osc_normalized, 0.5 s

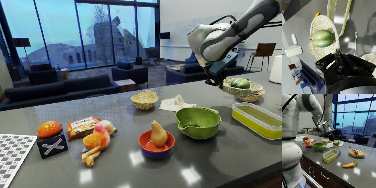R 571 -54 159, -5 -55 -83, 7 83 -56, 6. Camera -15 607 422, 89 -31 -34, -35 -94 -5

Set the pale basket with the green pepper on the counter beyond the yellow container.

[0.732, -0.058, -0.071, 0.014, -0.012, 0.271, 1.00]
